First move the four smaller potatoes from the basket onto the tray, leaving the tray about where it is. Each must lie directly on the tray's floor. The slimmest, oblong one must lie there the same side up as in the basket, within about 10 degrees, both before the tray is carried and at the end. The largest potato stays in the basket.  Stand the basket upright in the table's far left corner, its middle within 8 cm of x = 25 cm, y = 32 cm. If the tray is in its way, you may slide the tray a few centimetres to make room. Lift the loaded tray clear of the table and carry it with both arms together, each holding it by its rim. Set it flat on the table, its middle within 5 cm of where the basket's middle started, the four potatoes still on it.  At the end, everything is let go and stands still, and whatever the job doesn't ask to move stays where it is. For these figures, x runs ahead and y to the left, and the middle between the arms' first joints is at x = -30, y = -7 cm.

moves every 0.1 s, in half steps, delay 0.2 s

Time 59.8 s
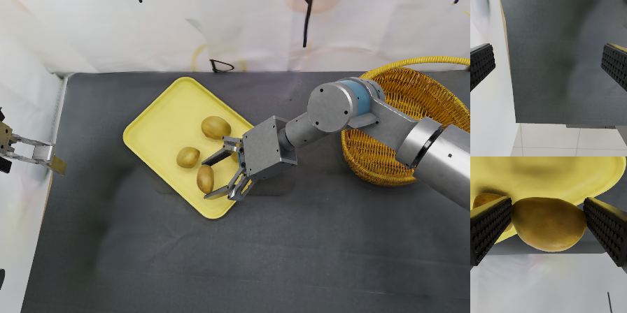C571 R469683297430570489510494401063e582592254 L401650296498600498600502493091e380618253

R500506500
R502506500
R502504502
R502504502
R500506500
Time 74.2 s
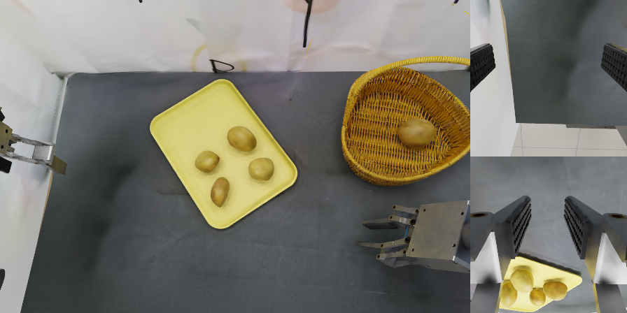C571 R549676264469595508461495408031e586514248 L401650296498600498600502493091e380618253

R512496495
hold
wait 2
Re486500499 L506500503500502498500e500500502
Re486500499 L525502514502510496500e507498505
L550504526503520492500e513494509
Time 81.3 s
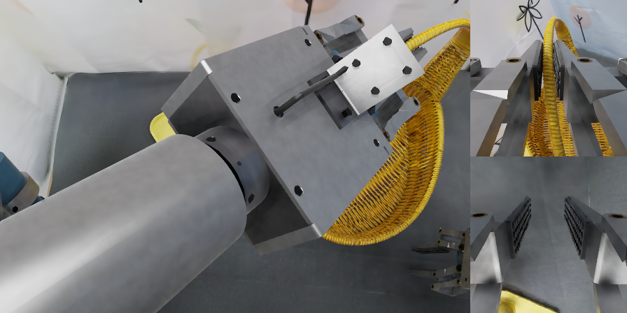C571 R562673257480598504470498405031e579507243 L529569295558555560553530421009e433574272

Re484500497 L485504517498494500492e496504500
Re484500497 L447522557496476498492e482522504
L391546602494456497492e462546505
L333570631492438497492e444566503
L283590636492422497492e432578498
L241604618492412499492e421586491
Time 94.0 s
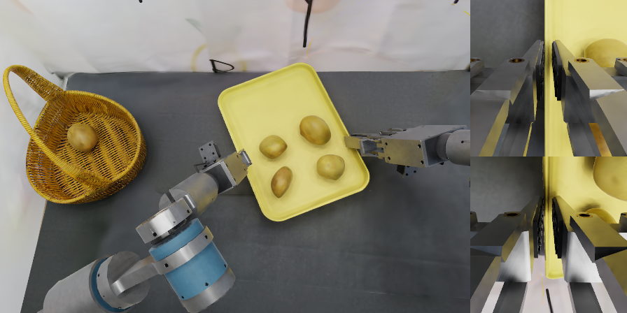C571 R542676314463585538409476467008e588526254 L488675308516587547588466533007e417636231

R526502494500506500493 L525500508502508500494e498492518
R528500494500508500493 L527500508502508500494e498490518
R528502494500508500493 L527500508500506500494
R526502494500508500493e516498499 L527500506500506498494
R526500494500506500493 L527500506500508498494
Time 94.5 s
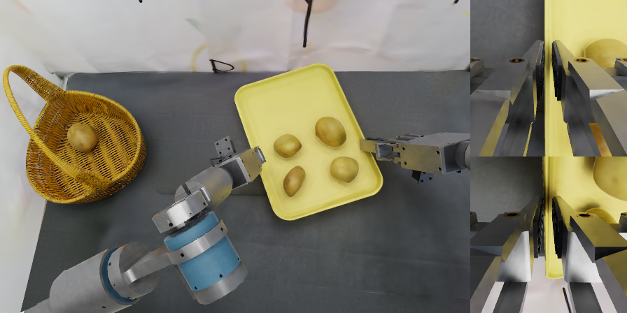C571 R549676312466585540407475473008e590524254 L495676309519587546590466527007e418634234

R528502494500508502493 L525500508500508500494
R528502494500508500493 L527500508500508500494
R525504492500508500493e500498500 L527502508500508500494
R525504492500508500493 L527504508500508500494
R525506492500508500493 L527504508500508500494e500486520
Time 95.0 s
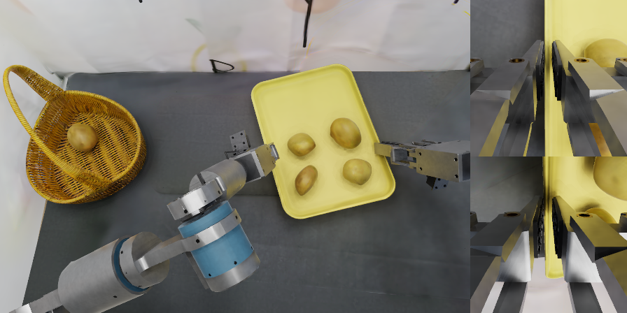C571 R556677310468585542405475479008e594524253 L501676311522587544592466521007e421632237

R526506494500508500493 L527504508500508500494e500486522
R526506494500508500493 L527504508500508500494
R523506492500508500493 L525504508500508500494
R523506492500508500493 L527504508502508500494
R525506492500508500493 L527506508502508500494
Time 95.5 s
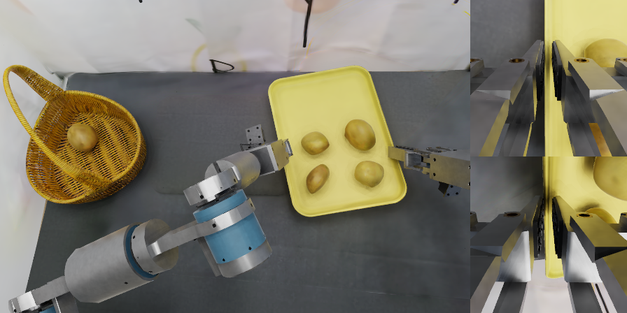C571 R562678308472585544404475486008e594524253 L508678313525587542593466514007e422629241

R523506492500508500493 L527506508500508500494
R523506492500508500493 L525504510500510500494
R523506492500508500493 L527502510500510500494
R523506492500510500493 L527504508500508500494
R523506492500508500493 L527504508500508500494
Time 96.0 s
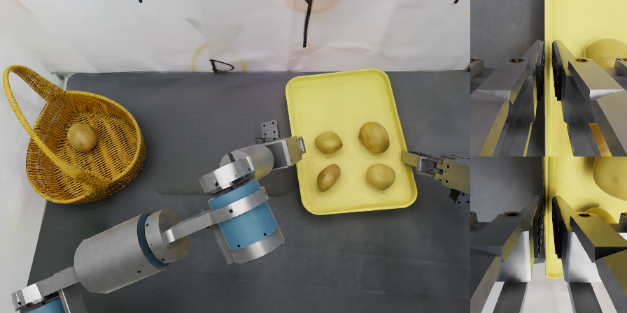C571 R569680306475585546403475494008e595525254 L515680315528587540594466507007e424626244

R523506492502508500493e518506500 L527504508500508500494e502482520
R521506492502510500493 L527504508500510498494e502482522
R521506492500510500493 L525504510500510500494
R521508490498508500493 L525506510500508500494
R521508492500508500493 L527504508500508500494
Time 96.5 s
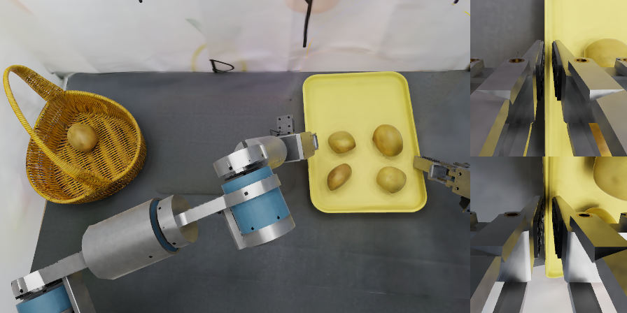C571 R575681304479585549403475501008e597526254 L522681317532587537594466499007e427622247

R521510492500510500493 L527508508500510500494
R519510492500510500493 L525508508502510500494
R517512490500508500493 L525508508502508500494
R517512492500508500493 L525510508500508500494
R517514492500508500493 L525510508500508498494
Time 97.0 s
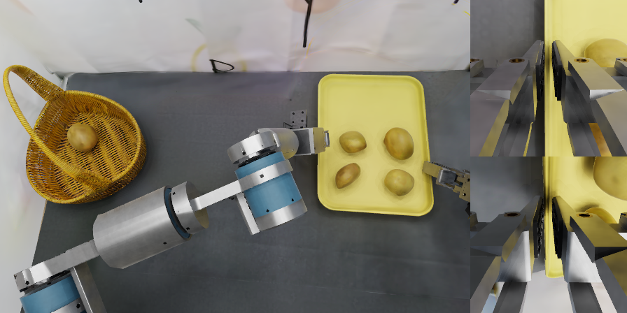C571 R580684301483585550404475509008e598528255 L528684319535587535594466492007e430618250

R517514490500508500493 L523512508500508498494
R515516493500508500493 L523514506500508500494e509480513
R516518495500508500493 L523514506500508500494e511478513
R509514493e514514503 L515512507
R506510497e512512501 L508510503
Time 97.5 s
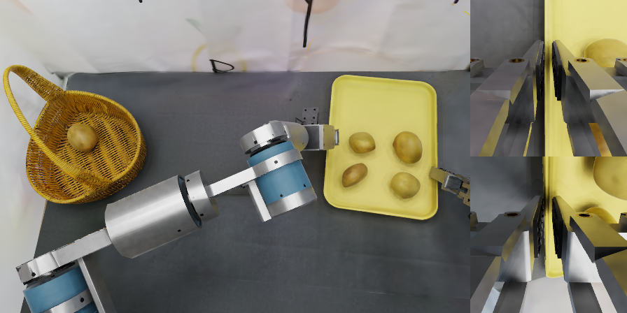C571 R584687300487585551405475516008e599532256 L534688321537587532593466485007e433615252

R504508500 L504506502
R502506498 L502504500
R500504498500502500514 L502502500500502500514
R500502500500502500513 L500500500500502500514
R500500500500500500512 L500500500500500500512
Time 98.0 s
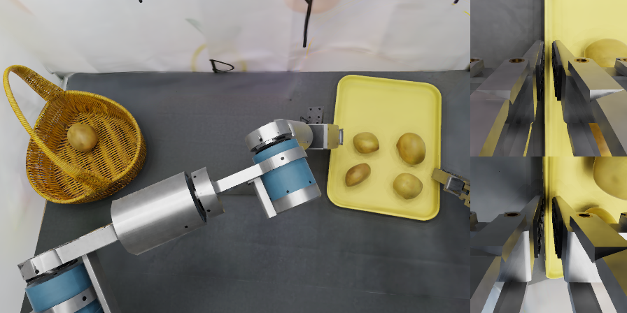C571 R586689299488585552405475518008e601534256 L536689322538587532592466483007e434613252

hold
hold
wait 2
R502486496 L496486498
R503470490 L493470495
R487448487500500500511 L471450493500500500513
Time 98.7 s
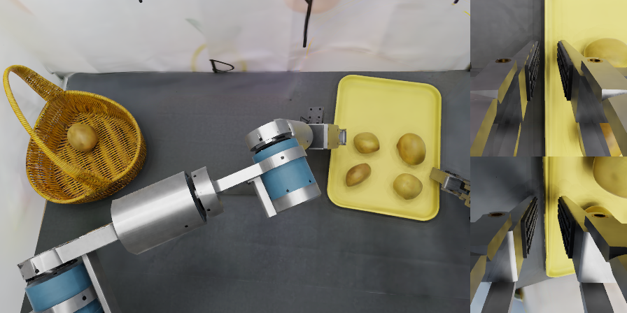C571 R586689299488585552405475518019e600533256 L536688321538587532592465483017e434613253

R469432485500500500511 L447434491500500500513
R461426485500500500508 L437432492500500500509
R463426485 L439432491
R479458492e488458477 L463460495
R494488499e507490493 L490490499
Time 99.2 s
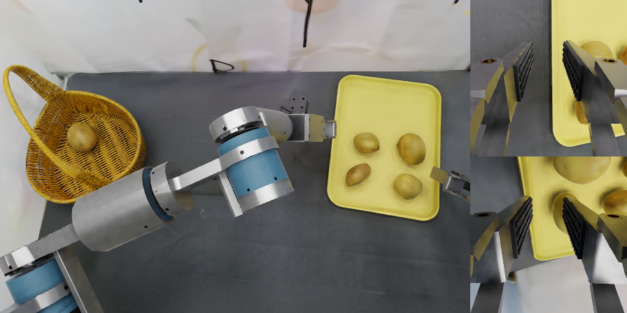C571 R580674295488585552405475519028e595520251 L526673319539586532592465482028e426615255

hold
hold
hold
hold
hold
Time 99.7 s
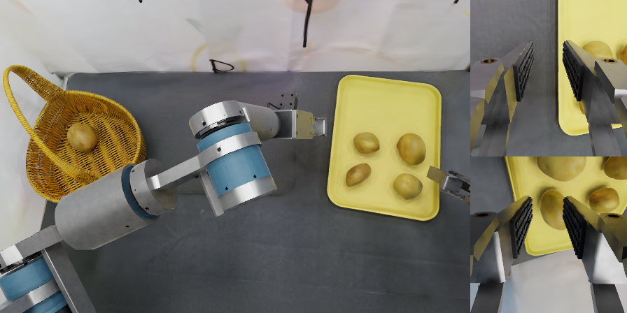C571 R578670294488585552405475518028e593515249 L523670319539587532592465482028e423616255

hold
hold
hold
hold
hold
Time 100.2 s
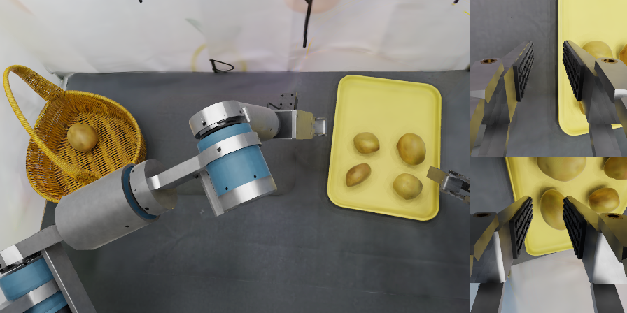C571 R578670294488585552405475518028e593515249 L523670319539587532592465482028e423616255

hold
hold
hold
hold
hold
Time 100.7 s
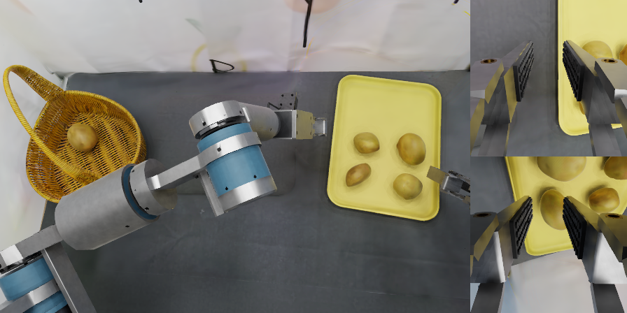C571 R578670294488585552405475518028e593515249 L523670319539587532592465482028e423616255

done
